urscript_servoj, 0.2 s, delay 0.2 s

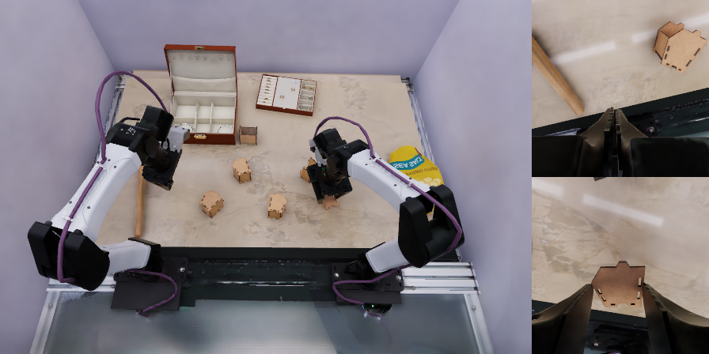R joints 27 83 54 -50 2 8, 219 -193 71, 18 5 -98, 32 -95 1, 50. L joints -15 69 64 -70 0 0, 197 253 161, 24 -6 -97, -26 -97 0, 3. Camera -193 -7 960, 47 0 -88, 3 -100 2
servoj([0.4723, 1.4478, 0.9487, -0.8778, 0.0426, 0.1390]) # right
rq_move(108) # right
servoj([-0.2593, 1.2069, 1.1200, -1.2296, 0.0025, 0.0080]) # left
rq_move(247) # left

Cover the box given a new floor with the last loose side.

servoj([0.4616, 1.7795, 1.5099, -1.0708, -0.0271, -0.1613]) # right
rq_move(232) # right
